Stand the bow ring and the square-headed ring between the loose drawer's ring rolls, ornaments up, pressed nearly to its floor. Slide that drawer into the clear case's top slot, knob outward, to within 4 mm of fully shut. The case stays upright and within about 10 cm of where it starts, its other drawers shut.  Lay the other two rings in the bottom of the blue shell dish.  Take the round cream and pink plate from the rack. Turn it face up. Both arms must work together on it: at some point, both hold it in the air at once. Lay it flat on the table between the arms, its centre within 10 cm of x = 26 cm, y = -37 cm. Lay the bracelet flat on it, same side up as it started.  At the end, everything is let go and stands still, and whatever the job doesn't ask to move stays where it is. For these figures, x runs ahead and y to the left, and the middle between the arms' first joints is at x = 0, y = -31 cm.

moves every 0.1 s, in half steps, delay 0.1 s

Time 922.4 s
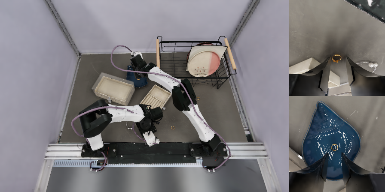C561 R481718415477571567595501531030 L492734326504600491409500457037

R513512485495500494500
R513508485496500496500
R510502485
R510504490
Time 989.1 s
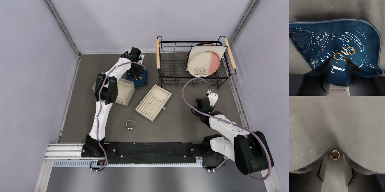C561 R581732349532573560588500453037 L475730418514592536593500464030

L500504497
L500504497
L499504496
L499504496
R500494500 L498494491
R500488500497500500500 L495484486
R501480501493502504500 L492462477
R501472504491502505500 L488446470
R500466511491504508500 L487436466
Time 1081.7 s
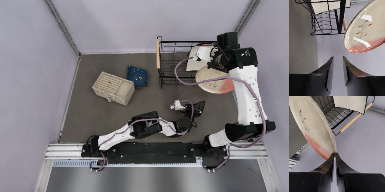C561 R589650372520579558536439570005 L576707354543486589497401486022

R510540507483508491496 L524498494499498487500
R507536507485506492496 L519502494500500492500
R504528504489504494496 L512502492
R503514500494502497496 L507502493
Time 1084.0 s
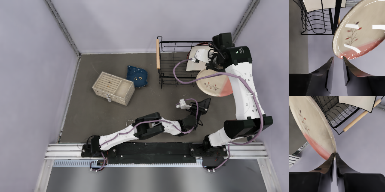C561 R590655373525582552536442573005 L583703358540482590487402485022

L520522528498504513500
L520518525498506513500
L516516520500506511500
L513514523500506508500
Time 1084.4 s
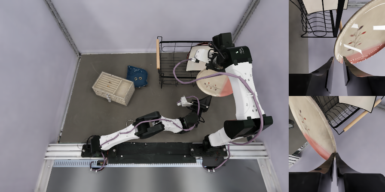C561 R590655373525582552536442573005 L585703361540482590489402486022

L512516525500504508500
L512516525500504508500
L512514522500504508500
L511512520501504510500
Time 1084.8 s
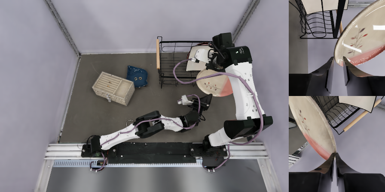C561 R590655373525582552536442573005 L586703363540482590488402486022

L509514516500504508500
L508514514500504508500
L505516512500504508500
L505516512500504508500
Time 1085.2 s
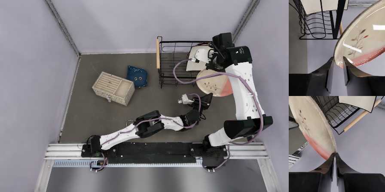C561 R590655373525582552536442573005 L587703364540482590489402486022

L505516512500504508500
L505516512500504508500
L504514510500504508500
L503508506
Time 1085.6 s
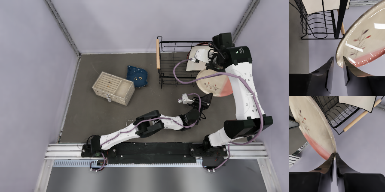C561 R590655373525582552536442573005 L587704365541484590491401486022

L501504501
hold
hold
hold
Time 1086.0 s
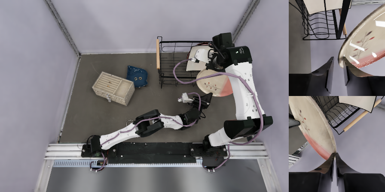C561 R590655373525582552536442573005 L588705366542484589492401486023

L500500497500500500477
L500500497500500500477
L499504499500498503486
L500508500500498506489
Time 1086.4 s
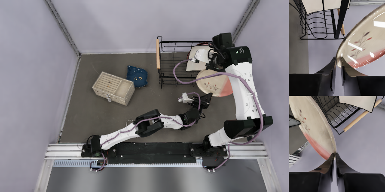C561 R590655373525582552536443573005 L588704366542483589489402486011

L500508500500498506489
L500508500500498506489
L500508500500498506490
L500508500500498506490
L499508501500498506490
L499508501500498506490
L499508501500498506490
L499508501500498506490
L499508501500498506490
L499508501500498506490
L499508501500498506490
L500506500500498506490
L500506500
L500504500
L500504503
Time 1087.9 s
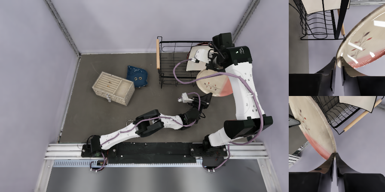C561 R590655373525582552536443573005 L588704366542483589489402486011

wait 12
R499502501499502501496 L497504497500502503490
R497504500498504504496 L490506495500504506490
R494512500497508508496 L478514491498508510490
R490516498495512513496 L465518486497512514490
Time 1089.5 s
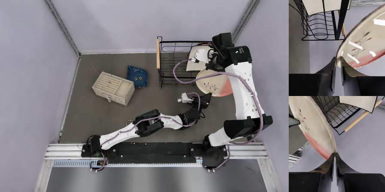C561 R590655373525582551537443574005 L586704366542484590492401487011

R485524495494516520496 L453522478495520515490
R482528492492520524496 L444524475494526517490
R479532489492524527496 L439524469494530517490
R478534488490526528496 L439524466492532515490
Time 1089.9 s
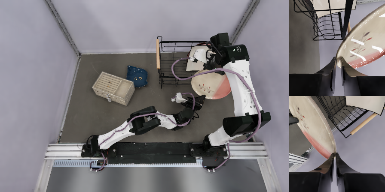C561 R586661373519587545548452574004 L575708364548495587506401490011

R478536485490528528496 L439524464491534514490
R479540484489528526496 L441524462490536512490
R481544482488530528496 L441524462488536514490
R482548481488530528496 L441526459487536515490
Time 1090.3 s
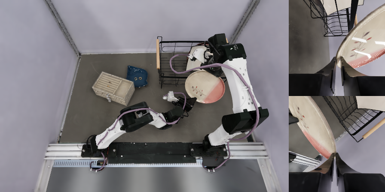C561 R582665371512591539560462570004 L564710361557503582516402493011

R485556481485532528496 L441530459485536516490
R485562481485532528496 L441532459484536518490
R484562482485532528496 L441532465485536519490
R481562482486532526496 L438530468485536519490
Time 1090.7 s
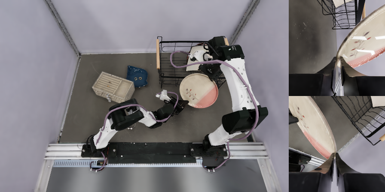C561 R578672368503595532573476564004 L553713358566516573527404496010

R481560479486532526496 L437524471487536518491
R481560477486532526496 L436522469488536519491
R484558474486532526496 L439520469488536519491
R484556471486532526496 L440514468488536519491
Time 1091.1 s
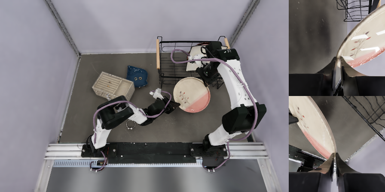C561 R573681365493597524583493556004 L541718356572530563539408499010

R483554467488532525496 L442510469487536518491
R483552464488532525496 L442508469488536517491
R482552462489532524496 L443506471488536517491
R482554462488532525496 L444504472487534515491
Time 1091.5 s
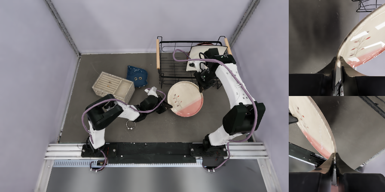C561 R568690361482597518589509545004 L530721354574545550552414500010

R482556462486532524496 L444504475487534515491
R479558462485532525496 L444502475487534515491
R477558461485532525496 L444502478485534514491
R477560461485532525496 L446500479485534514491
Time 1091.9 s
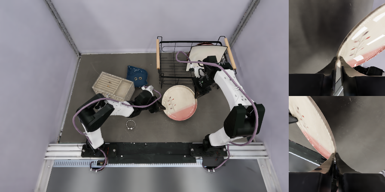C561 R563698356470595513591524532004 L520723351573557537562421499009

R477560461486532524496 L448498485485532514491
R476560462485532522496 L449496490487532515491
R473560462484532523496 L451494491487530515492
R470562459484532523496 L451492494487530515492
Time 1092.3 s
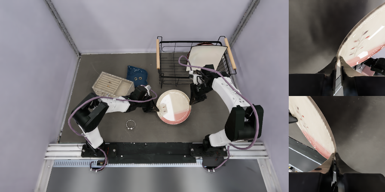C561 R557707351459590511590539519004 L511725350570568521570429496009

R468564459481532523496 L452494495487530515492
R465564456481532523496 L452494498487528515492
R463566458479532522496 L455498501485526514492
R465566456478530520496 L460504501485524514492
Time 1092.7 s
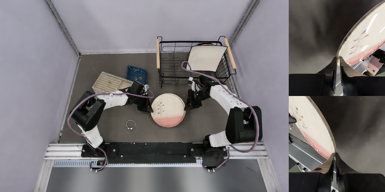C561 R550715346448584510585552506005 L501725348563577507578438491008

R477550464482526513496 L476502503488518508493
R484546468483522511496 L484502506491516505493
R487542471486520508496 L490502510494512503493
R491540473486518505496 L494504511494510500493
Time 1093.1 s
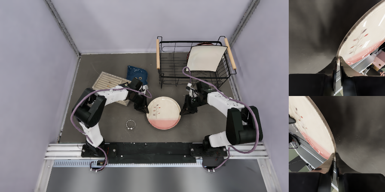C561 R544722342440579511579561496005 L495727348555583496582445487008

R495540474484518504496 L498508510496508498493
R499538479486516502496 L504508510497504497493
R504536480487514501496 L507508510
R506536480486512499496 L510510510
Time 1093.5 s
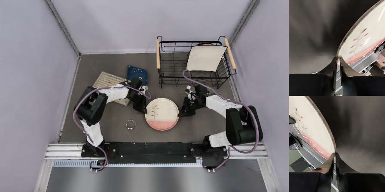C561 R542725340438578512578563493005 L493729347553584492583446485008

R508538482486512499496 L511514512499500493493
R508538482486510499496 L511514512499500493493
R508538479485510498496 L514516512499500493493
R509536481485510498496 L514516512500498492493
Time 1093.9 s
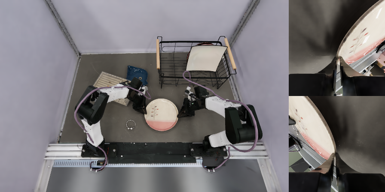C561 R542727341438577513577563493005 L493730347553585491583447485008

R509534481485510498496 L515514513502498493493
R511532479485510498496 L515512513502498493493
R509528478485510498496 L515510510500498492493
R511526476485510498496 L515508510502498493493
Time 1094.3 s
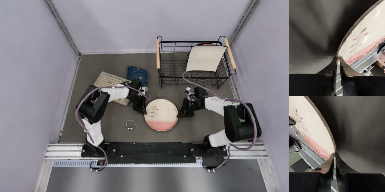C561 R542729341438577513577563493005 L493732348552585490583447485008

R511524476485510498496 L515506510503498492493
R511524476485508498496 L515506510502498490493
R511522476485508498496 L517506512502498490493
R509520478483508497496 L517504512500498492493
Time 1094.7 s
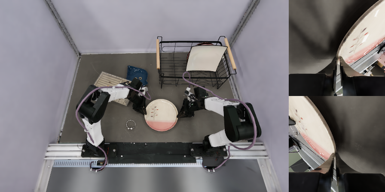C561 R542730341438577513577563493005 L493732347552585490583447485008

R511516479485508498496 L515500513502498493493
R508512482487504498496 L512498513504498496493
R506510483492502497496 L509498513506496497493
R503506486493500495496 L507498513506496497493
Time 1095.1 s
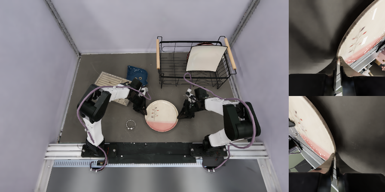C561 R542731340438577512576563487005 L493733347554583488582444486007

R503506486494500497496 L505498514506496500493
R503504489494500497496 L507498513506496500494
R503504489 L505498512506498500494
R503504489 L504498513506498500494
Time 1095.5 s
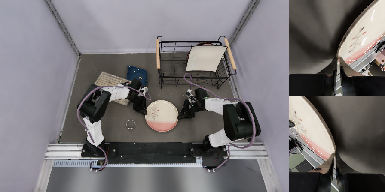C561 R543731340438578512576563486005 L493733347555583488582444487007

R502502490 L504498513507498499494
R502502490 L504498510
R502502490 L504498510
R500502492 L502498509
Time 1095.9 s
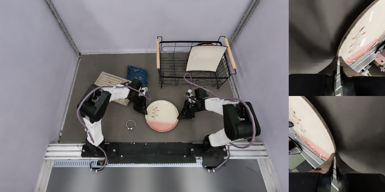C561 R543732339439578512577562485005 L494733348555583489582444487007

R499500493 L501498507
R497500494 L500498506
R499498496 L500498506
R497498497 L498498504
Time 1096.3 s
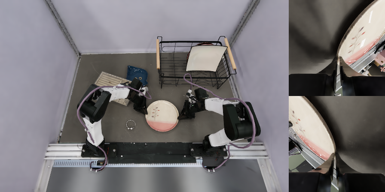C561 R543732339440579512577561484005 L494733348556582490581443487006

R497498497 L498498504
R497498497
R497498497
hold
R499498499 L499500501
hold
R501500499
R501500499501498501514 L497500500501500501514
R501500499500498500513 L497500500501500501511
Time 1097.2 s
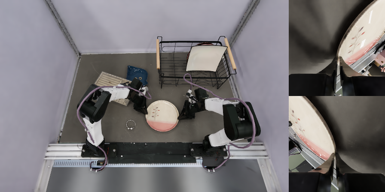C561 R543732339440579511578561485005 L494733348556582491581443486006

R501500501500498500511 L499500499499500501510
R495494510 L505496490492500497500
R494494511506498503500 L506496486490500495500
R495494513506498503500 L505496487490500495500
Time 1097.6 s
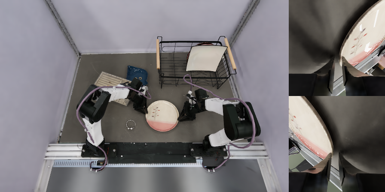C561 R544733337441580509579560484017 L493733350554584494583446484017

R494494511506498503500 L505496487492500497500
R500488511 L500490489492500497500
R504482510 L496484490492500497500
R514468506 L488468492492500497500
R522454504 L482454495493500495500
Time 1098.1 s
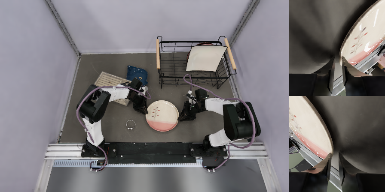C561 R545732337441580509579560485017 L493733349553584492583446484017

R521450502 L482448501
R515452502 L486448508
R513462499501498504504 L493454504500500497505
R516466496 L496460498503500500505
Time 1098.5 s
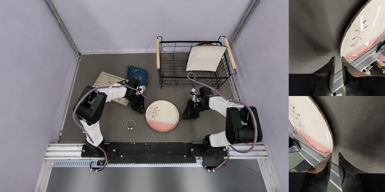C561 R549728338442581511579559485017 L490729348553585491583447486018

R537456499500500506509 L488456490507498507511
R554444502503500506506 L481454485511496515508
R545448502504498507500 L479462486509496516506
R545444496504496507507 L474472478509494522512
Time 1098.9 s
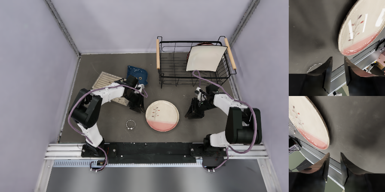C561 R556724339443581511579558482026 L488723348551586495585449485028

R546442488501492507507 L466482469507490529512
R558436490501494507506 L460484463509488533509
R568432491501496507506 L449490454513486540513
R561438484497494508505 L444498454515484543512
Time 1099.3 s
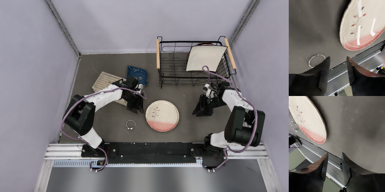C561 R567716340444581514580558484033 L484718344542591502590459482042

R540454479493492510500 L449508463511484539509
R521464478493492510500 L448522467511482539513
R509474481494492508500 L449528474513480537512
R508476485495496507500 L449534471513482537508
